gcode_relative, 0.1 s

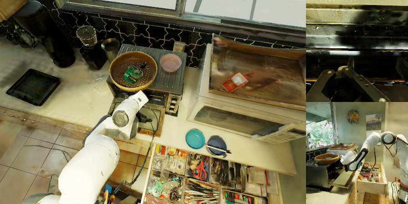R 755 109 125, 73 11 -67, -15 99 0, 71. Camera 362 -122 882, 43 16 -89, 34 -94 0

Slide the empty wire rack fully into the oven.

G91 G1 X-20.3 Y-4.7 Z0.6 A-0.1 B1.1 C-0.1 S70.4
